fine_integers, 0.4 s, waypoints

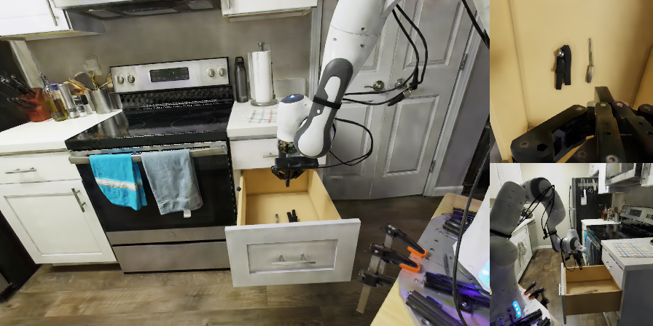R 559 -13 -155, 15 -13 -98, 67 74 0, 0. Camera 68 607 326, 69 -58 -44, -67 -74 -7
55938,-1291,-15472,10579,27531,-1009,0

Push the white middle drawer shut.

42560,10937,-14412,10879,27449,-1177,37
